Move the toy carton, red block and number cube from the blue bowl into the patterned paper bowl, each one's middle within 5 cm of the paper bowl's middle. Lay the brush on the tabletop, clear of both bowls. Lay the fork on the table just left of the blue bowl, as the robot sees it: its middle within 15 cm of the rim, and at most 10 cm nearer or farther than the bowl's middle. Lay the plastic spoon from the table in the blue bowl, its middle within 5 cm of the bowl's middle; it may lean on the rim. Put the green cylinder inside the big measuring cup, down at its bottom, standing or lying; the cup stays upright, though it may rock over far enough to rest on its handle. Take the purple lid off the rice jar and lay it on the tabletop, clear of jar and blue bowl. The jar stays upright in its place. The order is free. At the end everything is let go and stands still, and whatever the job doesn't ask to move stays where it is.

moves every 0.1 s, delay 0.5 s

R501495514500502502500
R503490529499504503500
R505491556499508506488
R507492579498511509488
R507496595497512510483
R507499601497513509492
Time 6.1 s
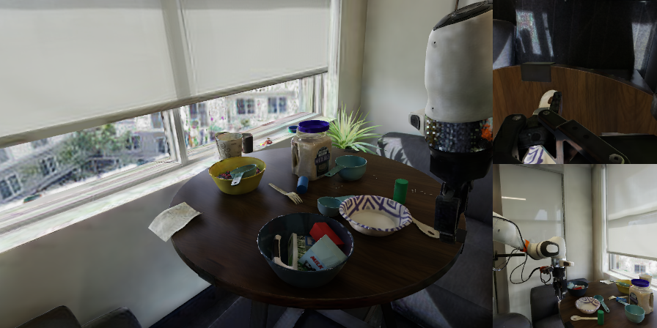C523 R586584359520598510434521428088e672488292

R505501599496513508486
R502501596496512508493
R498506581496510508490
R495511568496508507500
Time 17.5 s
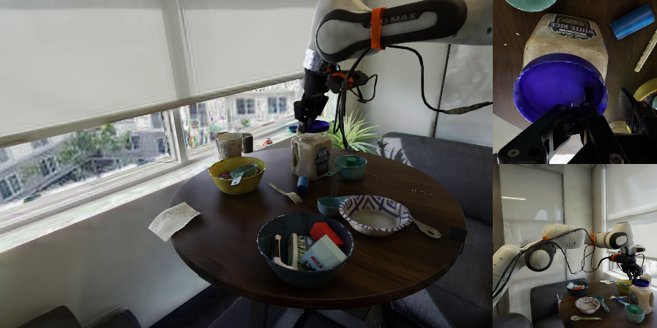C523 R539564459482597519429501430031e628515354

hold
hold
R500500500499500500469
R500500500499500500469
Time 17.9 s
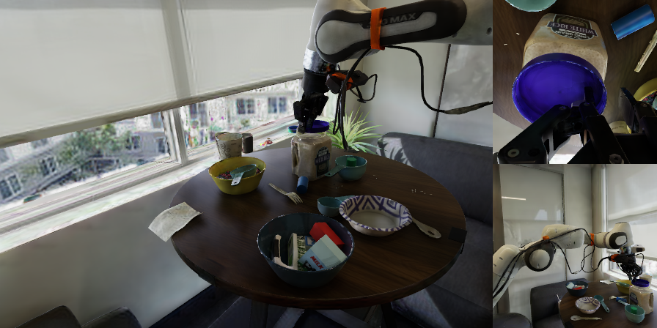C523 R539564458483597519429501430031e628514354

R500500500499500500472
R500500500499500500482
R500500500499500500491
R500499500
R495488493
R490476485
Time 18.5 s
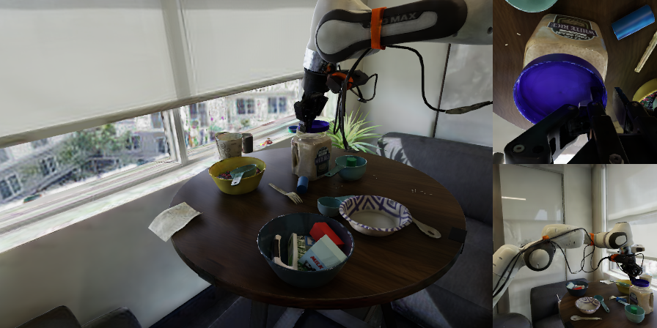C523 R539564458483597519429501430009e628514354

R475478462
R462484441
R453494424
R453501416
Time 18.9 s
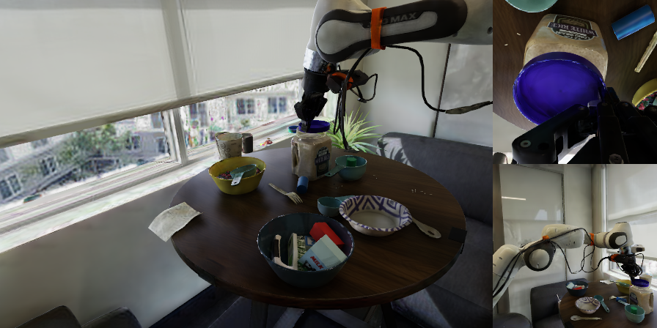C523 R539564458483597519429501430003e627514353

R455505416
R457505419
R460512423
R461518427
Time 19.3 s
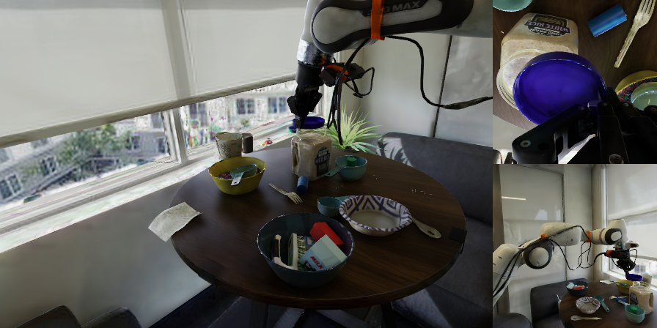C523 R529558445482597518429500430003e626512349

R468536439
R473551449
R484565468
R493573482
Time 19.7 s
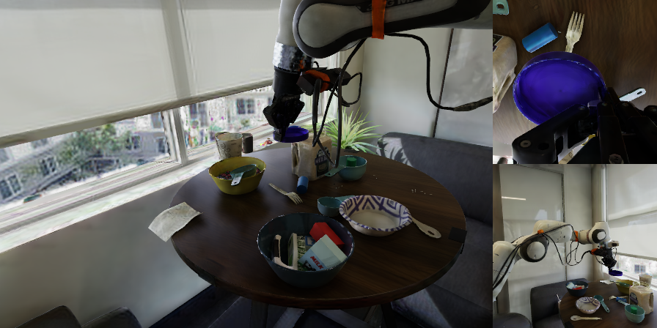C523 R512560416483597517429500430003e623507339

R499568493
R500561499
R500548501
R499538502
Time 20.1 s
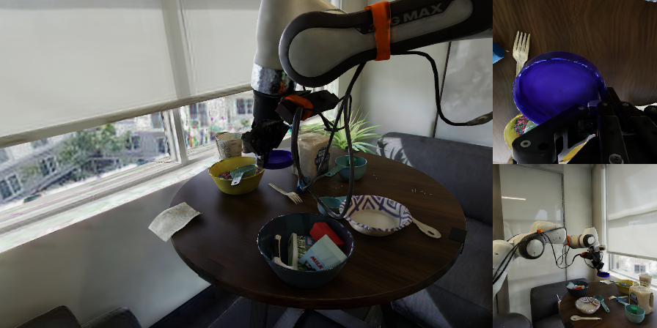C523 R503572402483597518429501430003e621506334

R498528502
R497522502
R496517502
R496514503
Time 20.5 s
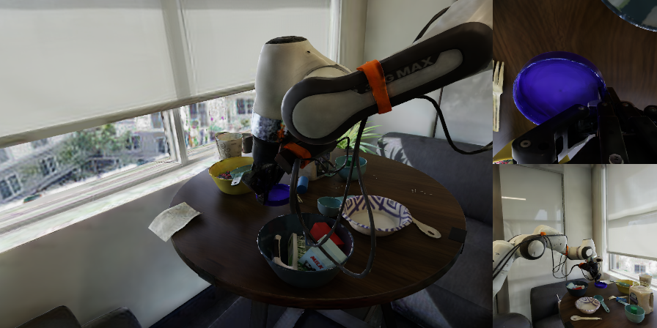C523 R503591399484597518429501430003e620507334

R496510503
R496507503
R496504503
R496503503
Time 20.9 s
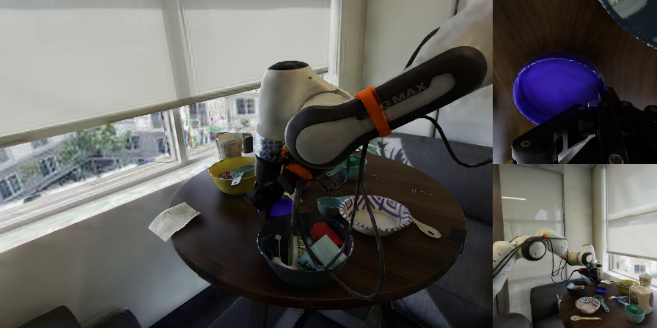C523 R504599399484597518429501430003e619508335

R496502503502499502522
R496503502501499501522
R498502501501500501521
R498501500500500501512
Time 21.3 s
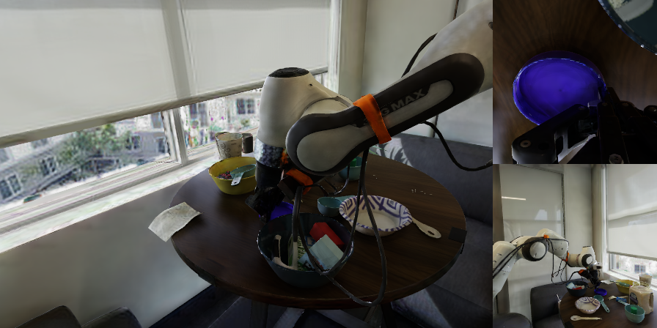C523 R504601399484597518429501430003e619508335

R499500500
hold
hold
hold
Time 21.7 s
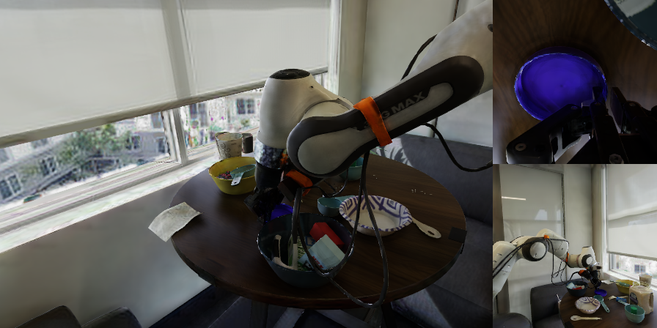C523 R503601400483597519429501430023e618508335

hold
hold
hold
hold
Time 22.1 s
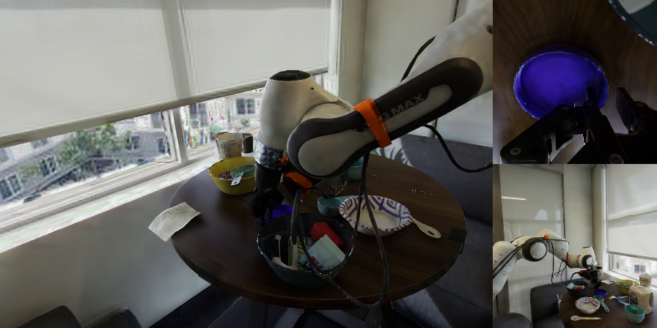C523 R503601400482597519429501430026e618509336

R502485498
R504469496
R512463517497503498500
R521461538494507496500
R529472561491510494500
R530484575488512494500
R525497577487511494500
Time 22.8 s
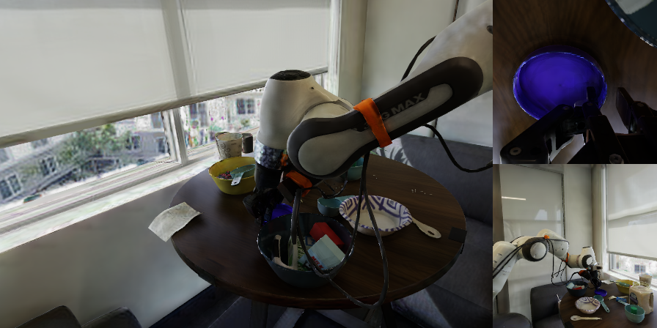C523 R503599400482596519429500430026e619508336

R517505575487510495500
R507516559489507496500
R500522545492505498500
R493526527494502499500
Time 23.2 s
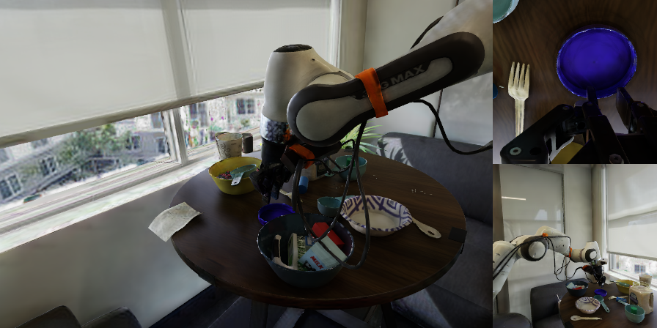C523 R512590414488598517422501438026e620510340

R491526514495500499500
R490521504496499500500
R491516500496498500500
R493511497497498500500
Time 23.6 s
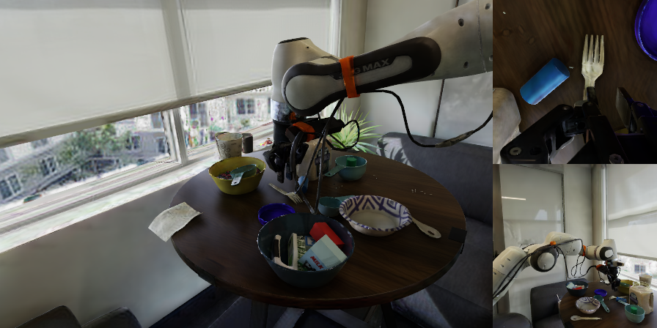C523 R521592436495599509414500448026e617521351

R494508497497498500500
R495504496498498500500
R495501496498498500500
R495499496498498501500
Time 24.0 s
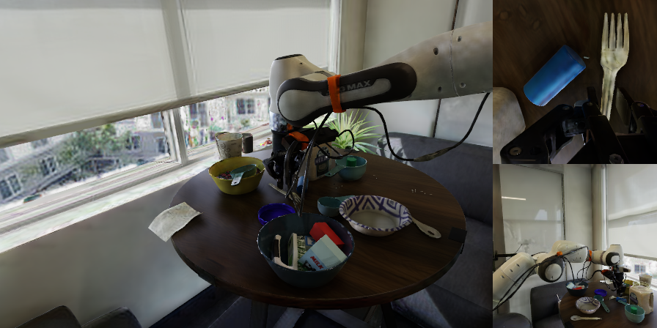C523 R520601440496600507413500450026e614530356

R495498496498498501500
R495498496498498501500
R495498496
R496498497
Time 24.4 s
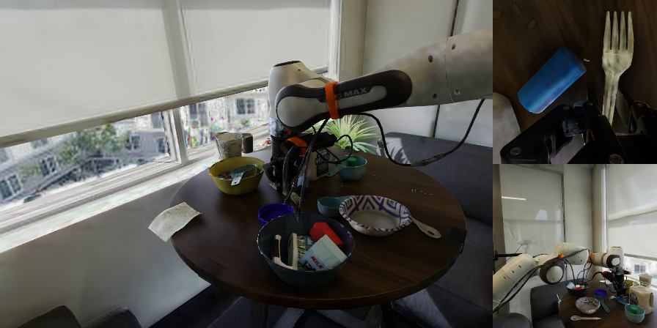C523 R520603440496600506413500450026e613532356

R497499498
R498500498
hold
hold
hold
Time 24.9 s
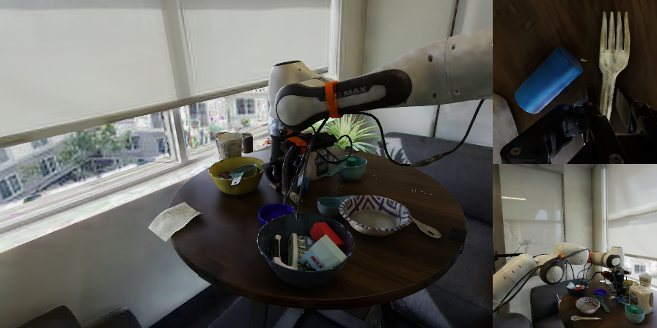C523 R519603440495600505414498450026e613532356

hold
hold
hold
hold
